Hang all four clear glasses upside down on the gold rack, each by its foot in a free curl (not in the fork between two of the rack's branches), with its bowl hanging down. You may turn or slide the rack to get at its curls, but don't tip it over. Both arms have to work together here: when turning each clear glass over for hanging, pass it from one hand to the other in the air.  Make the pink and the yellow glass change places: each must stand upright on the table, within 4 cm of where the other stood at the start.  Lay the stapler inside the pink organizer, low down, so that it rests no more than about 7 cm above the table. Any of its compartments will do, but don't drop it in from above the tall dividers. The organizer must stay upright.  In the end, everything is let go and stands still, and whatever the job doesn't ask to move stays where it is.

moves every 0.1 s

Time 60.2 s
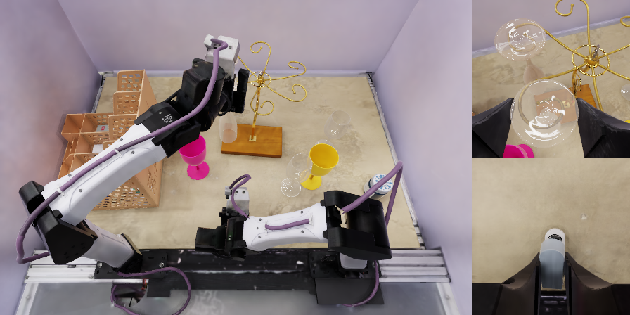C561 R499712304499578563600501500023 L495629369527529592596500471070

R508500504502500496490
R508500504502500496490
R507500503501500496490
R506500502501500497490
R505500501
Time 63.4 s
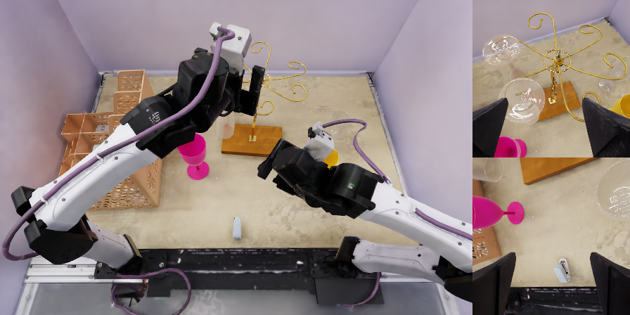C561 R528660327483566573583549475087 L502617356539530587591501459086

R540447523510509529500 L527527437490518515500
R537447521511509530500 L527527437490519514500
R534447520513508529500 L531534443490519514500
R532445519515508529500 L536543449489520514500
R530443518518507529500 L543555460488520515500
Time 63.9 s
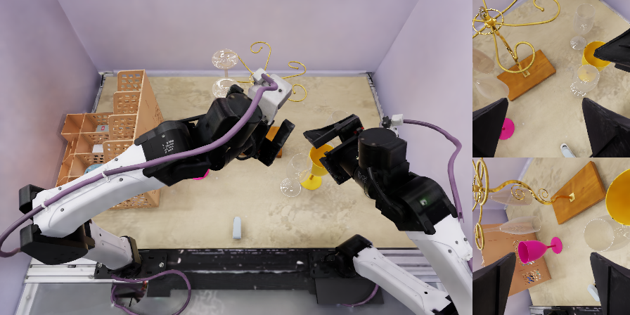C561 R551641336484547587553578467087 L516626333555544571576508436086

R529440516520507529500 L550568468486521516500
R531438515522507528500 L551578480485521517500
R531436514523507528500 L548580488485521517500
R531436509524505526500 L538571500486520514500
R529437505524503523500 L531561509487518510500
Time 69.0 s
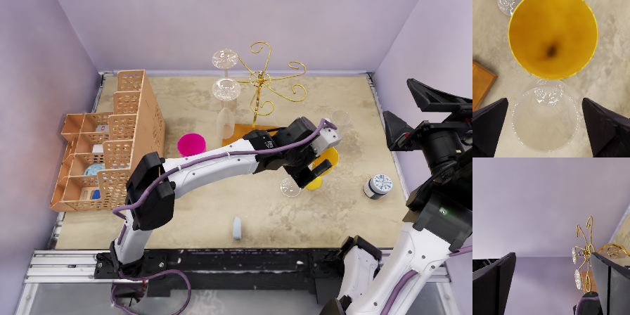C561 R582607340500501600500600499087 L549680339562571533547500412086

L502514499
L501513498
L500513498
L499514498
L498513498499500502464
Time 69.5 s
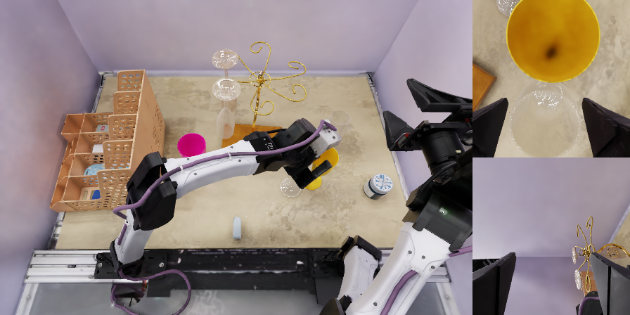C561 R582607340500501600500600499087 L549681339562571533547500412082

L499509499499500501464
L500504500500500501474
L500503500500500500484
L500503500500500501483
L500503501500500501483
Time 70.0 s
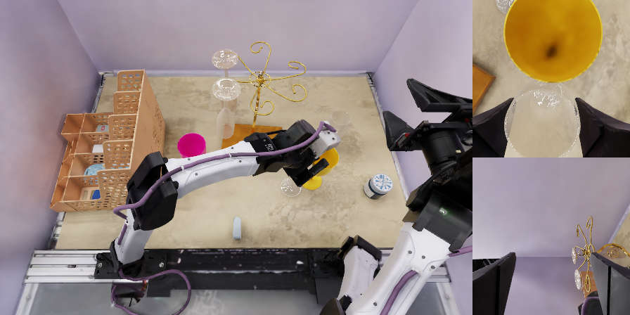C561 R582607340500501600500600499087 L549682339562571533547500412068

L499503500
L499504500
L495495498
L492487496499499501490
L488475489499498500490
L484462483498497498490
L478445466497494494490
L475428451495492489490
L472412442493488480490
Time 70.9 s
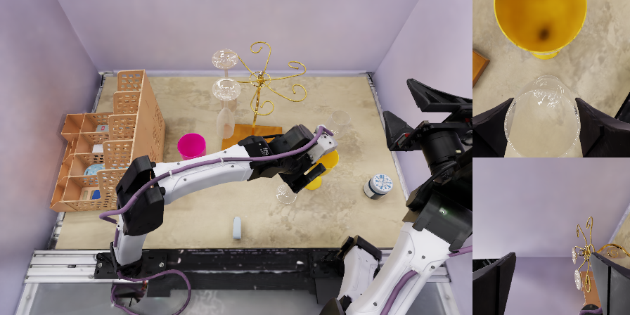C561 R582607340500501600500600499087 L544676330561573532550497413068

L471402442492486473490
L464406460488482470490
L462412477486479468490
R501500500500501500500 L463419494484478467490
R502500501 L462424505483478466490
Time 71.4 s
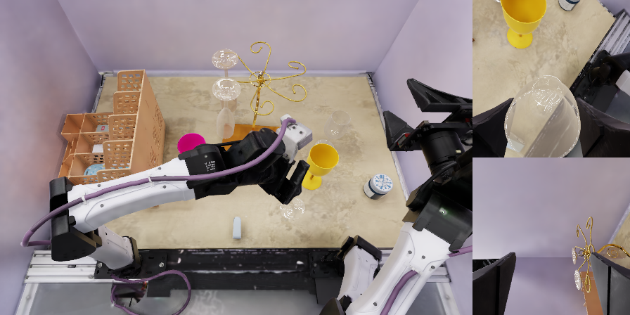C561 R582607340500501600500600499087 L531650315573558536560470425068

R495499503 L462425513482478465490
R488499506501499500500 L462423515483480463490
R473498510501495500500 L462422513483482462490
R464498511501494500500 L462422512484484461490
R459496512501494500500 L460424513484485460490
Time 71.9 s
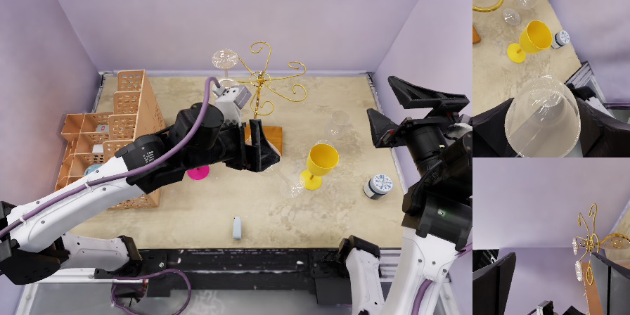C561 R571607343490501600500600499087 L515632324578540548562437452068

R459496512501496500500 L459426513485486460490
R460495513501498500500 L457430514486486460490
R460494514502499500500 L456431514487487461490
R456491514503500500500 L454437518488486461490
R453487513504501500500 L453442521488486462490
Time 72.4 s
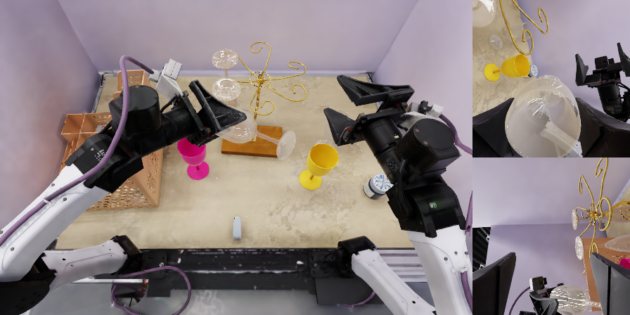C561 R548609345475504597502600496087 L497616336575521563541411480068

R448486510504501501500 L453453524489486465490
R445483507504502502500 L454459524491486467490
R451479503505503503500 L458465521494488471490
R456477499506503504500 L462468517496490474490
R468478498506504505500 L470469509499493478490
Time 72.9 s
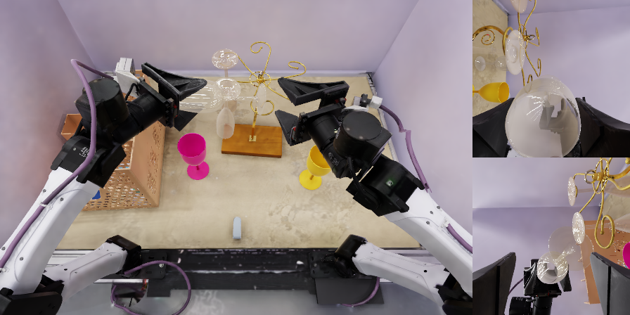C561 R522613347468508594507600494087 L479614351562513578517401504068

R474478496506504505500 L476469504501495481490
R484476496506504506500 L484470497504498485490
R488477497505503506500 L488470493505499488490
R495481499504503505500 L492470490507501490490
R499482499503502504500 L495471488507501492490
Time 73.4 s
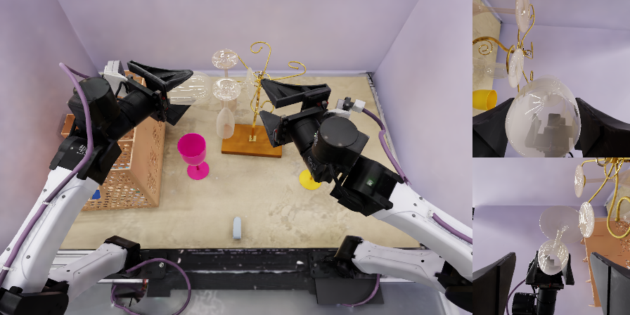C561 R515611345470505595506600497087 L474613354558511581506401509068

R500483499503501504500 L497472487508502493490
R500484499502500504500 L497473487508502494490
R499485498502499503500 L497473487508502495490
R499486498502499503500 L497473487508501495490
R499488498502499503500 L497475489507501495490
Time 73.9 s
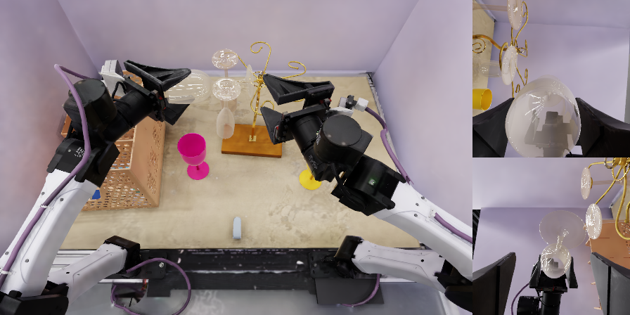C561 R516608345470502596503600498087 L474610353559506581503400506068

R498494499 L498481492505501496490
R498498499 L500490498502500498490
R498500499 L500498502
L500500502
L500500502
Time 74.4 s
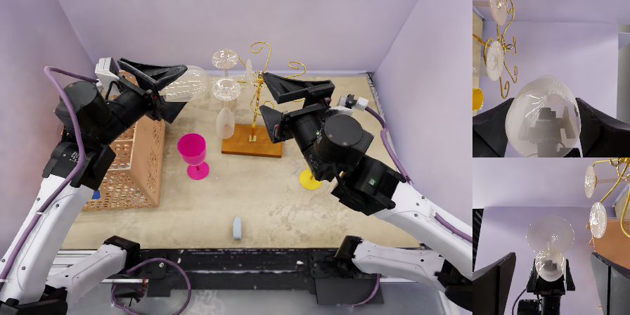C561 R515607345470501595502600499087 L473606351560501580500400502068

L500500502
L500500502
hold
hold
hold
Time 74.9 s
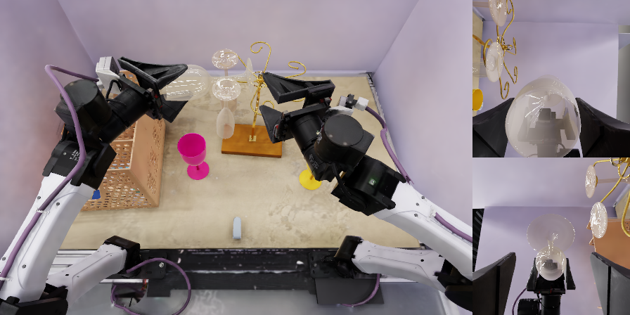C561 R515607345470501595502600499087 L473606351560501580500400502068

hold
L500502500
L500503500
hold
hold
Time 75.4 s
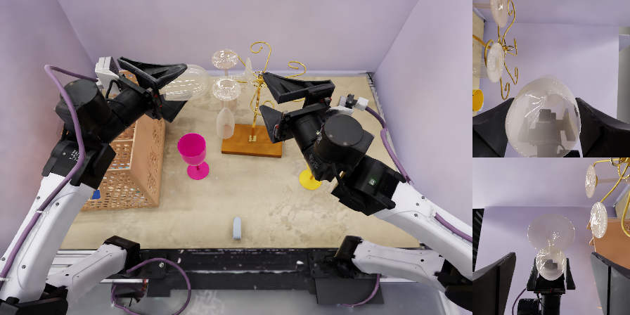C561 R515607345470501595502600499087 L473606352559502581500400503068

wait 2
R502499502 L508500494501504500490
R505498503 L517500488501507500490
R505498503 L525500482501510500490
R504498502 L529500478501512500490
R504498502 L524500481501510500490
R504498501 L520500484501509500490
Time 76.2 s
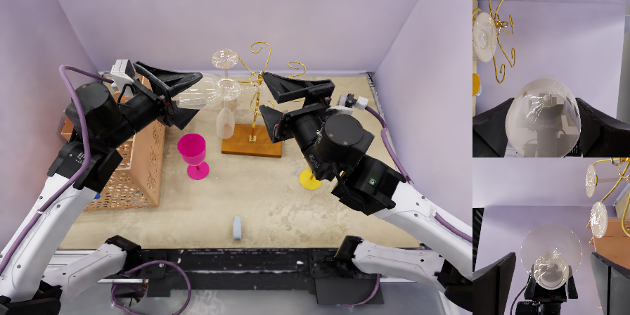C561 R515607345469501595502600499087 L482606345568502573500400503068

R504498501 L512500490501506500490
R504498501 L507500494501503500490
R504498501 L503500497
R503498500 L503500497
R502499499 L502500498
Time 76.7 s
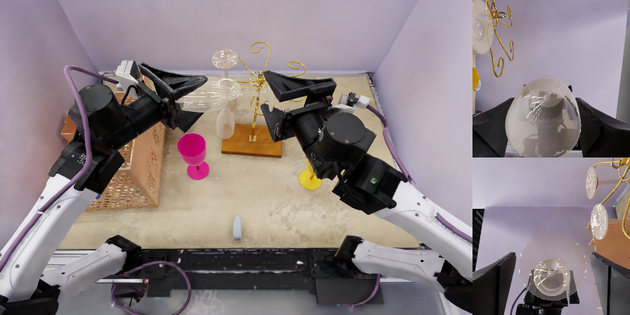C561 R516606346470501595502600499087 L484606344570502571500400503068

R501500499 L502500498
R500501500499500499466 L502500499
R500501501499500499466
R499501501500500500475
R499501501500500500484
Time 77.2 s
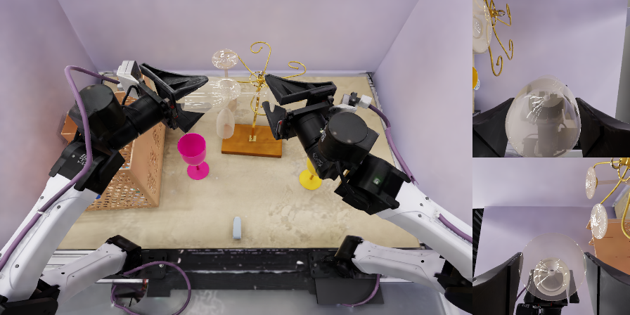C561 R517606345469502595502600499069 L484606343570502571500400503068

R499501501500500500484
R499501501500500500484
hold
hold
hold
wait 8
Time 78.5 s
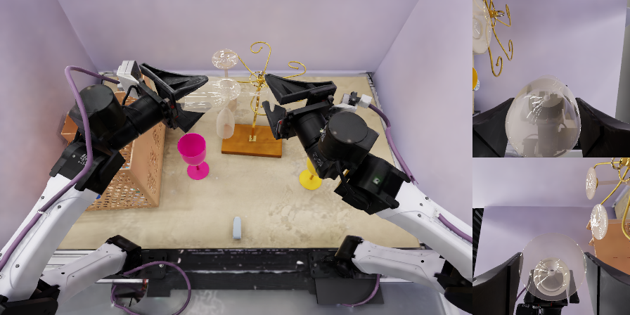C561 R517606345469502595503600499070 L484606343570502571500400502068

hold
hold
L500502499500501501520
L501502498499502501520
L489504490498502501518
R501498498 L477508483495502501500
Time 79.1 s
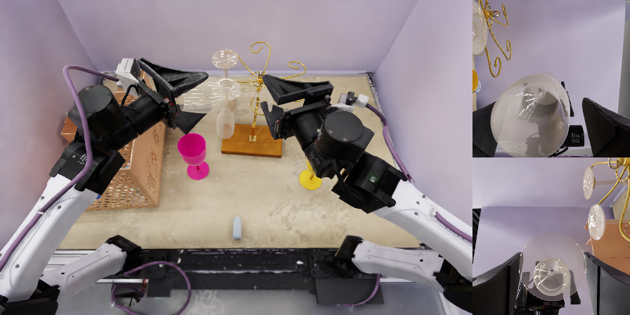C561 R516607346469503595503600498070 L484605342571499570501400498087

R502496497 L462517470493501504500
R502497498 L452526462490500507500
R503488513504503497490 L476549464485503515469
R504478528507505494490 L504571471479508523469
R506465550510508490490 L528590480473511529478
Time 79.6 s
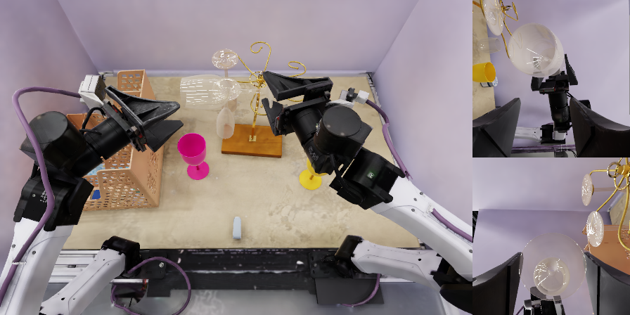C561 R517607351473503596508600499070 L473609329572505569513401493056

R507453564513510488490 L532600488471509534500
R510447569516509486490 L524596490474505536500
R512448569517508485490 L516588487479503537500
R517452568518507483490 L510581486482502537500
R519454568518507482490 L507574483484502537500
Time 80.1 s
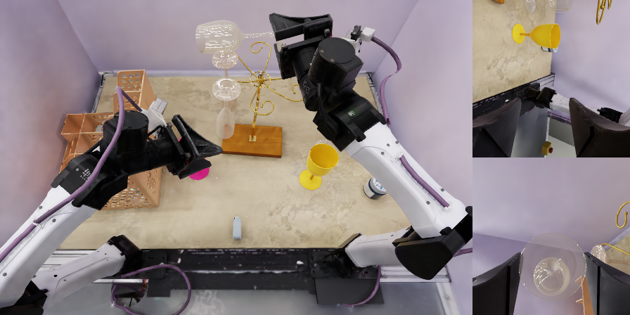C561 R524595381489496599528596507070 L488640324571549551552415509056

R522459569518506479490 L505569483486502537500
R523461569518506478490 L504565483487502537500
R527469568517505475490 L503564481488501538500
R529476567515505472490 L501563480489501538500
R530487562513504468490 L499562479490501538500
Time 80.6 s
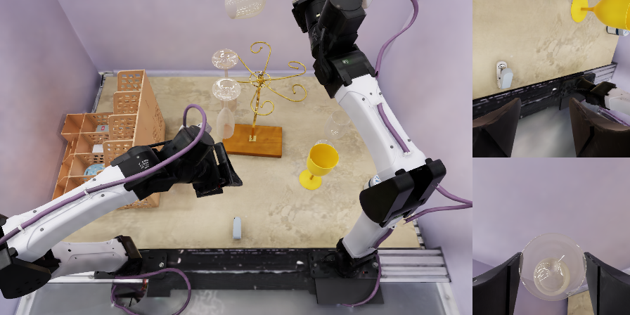C561 R536590412497486599555583513070 L497665316550579536583444508056

R530495557511503466490 L497561479492501538500
R525507544506501464490 L495557479493501537500
R521513534503499463490 L494553478495501536500
R514519518498496463490 L490544481496499532500
R509523508495494463490 L487537484498498529500
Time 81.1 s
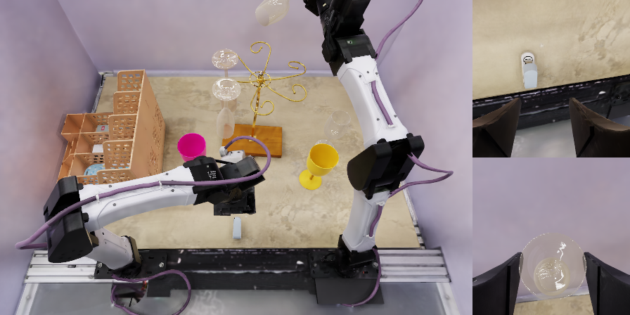C561 R547600429494489599583554511070 L503687307521594526598479498056

R504528496491491464490 L484527488499495524500
R500531489489490464490 L483520491500494521500
R496534479487488466490 L482513494500493517500
R494533470487487467490 L481507496500493515500
R493528461487486470490 L480502498500492512500
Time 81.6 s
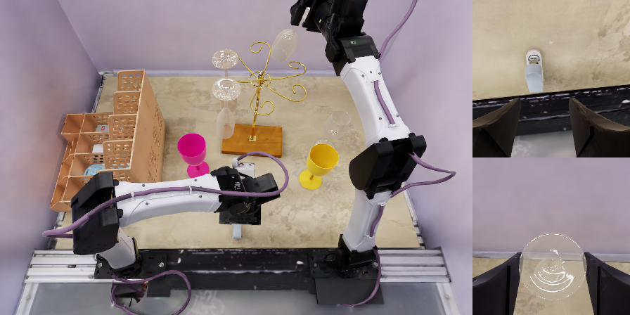C561 R547618427482514597597521514070 L504695303509596525600493495056

R492518454489486473490 L481499499500492511500
R490503452494487479490 L481498500500492510500
R487496453497488483490 L481498500500492510500
R482491460500490488490 L481499500500493510500
R482488468502492492490 L481499499500493510500
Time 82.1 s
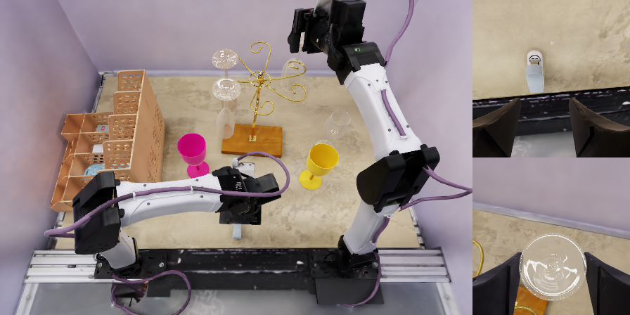C561 R544626413476531592597503524070 L504695304507596526600494496056

R487487479503495496490 L481499499499493509500
R493486486503497498490 L481500497499495509500
R498484491504498498490 L482501496498496508500
R499483492504498499490 L486501496498498506500
R499482492505499499490 L490501497498499505500
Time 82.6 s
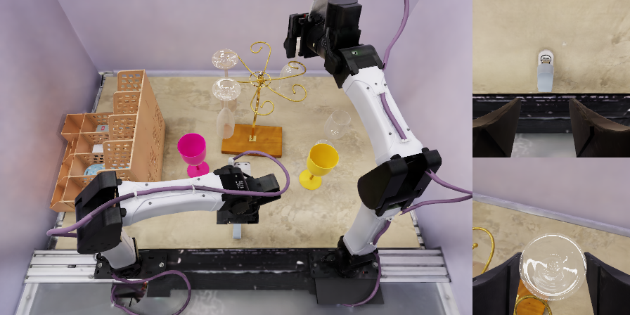C561 R542627411474533591596501527070 L500695304500596526600500502056

R499482492504499499490 L494500498
R499483493504499499490 L497500499
R498486494504499500490
R499490497
R499495500
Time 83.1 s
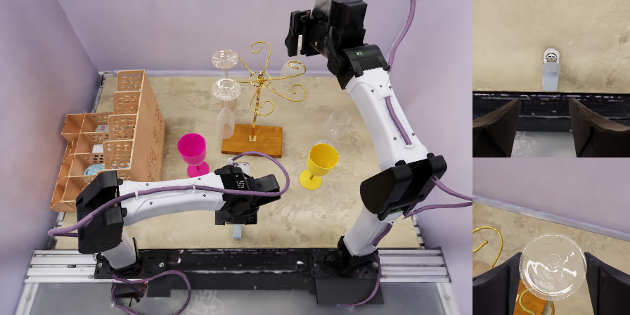C561 R542622408473530592596499528070 L499695303497597526600502502056

R499500502
R499503504
R499503504
R499503504
R499502503
R499503503
R499504503
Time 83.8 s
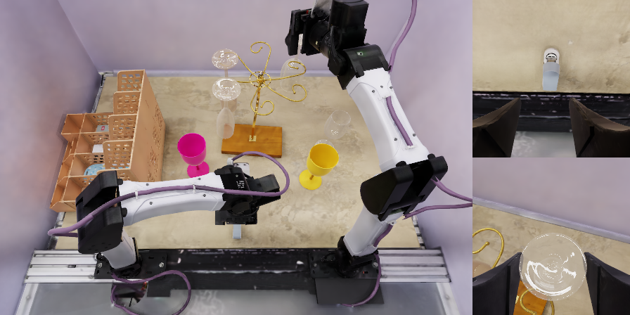C561 R542621408473529592596499528070 L499695303497597526600502502056

R499504503
R499505502
R499505502
R499505502
R499505502
R500505502
R500504501
R500502501
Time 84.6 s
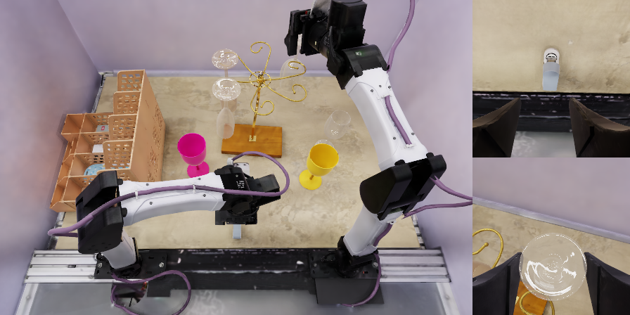C561 R542622409473529592596499528070 L499695303497597526600502502056

hold
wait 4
R495501495 L504508498500503499500
R489502492 L507516497500504499500
R484503487 L508526497500504499500
R483498484 L506534495500504500500
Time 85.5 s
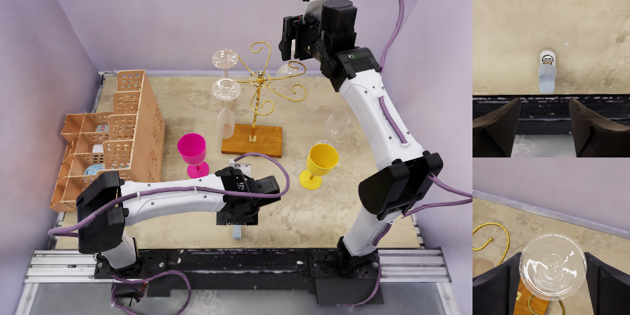C561 R537627408472533590595499530070 L500697303499597526600501500056

R486490482502502501490 L504540496500503500500
R490482480504503502490 L503540497
R493477478505503502490 L503536499
R495477475506503503490 L504532499500501499500
R498477474506503503490 L504523499
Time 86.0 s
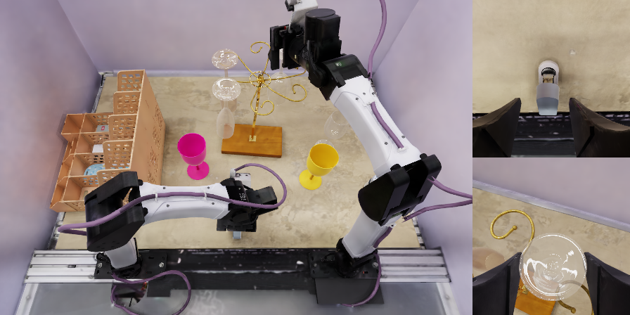C561 R531629402472534590595497531070 L500709302499597526600502498056

R500479473505502503490 L504515499
R505479475505502503490 L502510499
R509480476505503503490 L500508498
R513481478504503503490 L499508498
R514482480504502503490 L498508497
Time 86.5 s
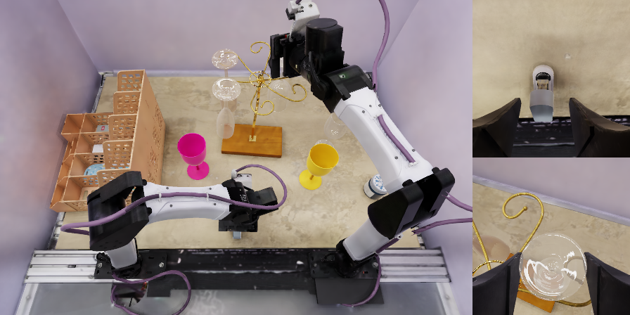C561 R531628395472534590595497530070 L501710303501596526600500498056

R514482483504502503490 L498508497499500502460
R516485485504502503490 L498506498499500502460
R516485488504502503490 L499503499500500501464
R516486490504501503490 L500501499500500500486
R519485493504501503490 L498501499500500501486
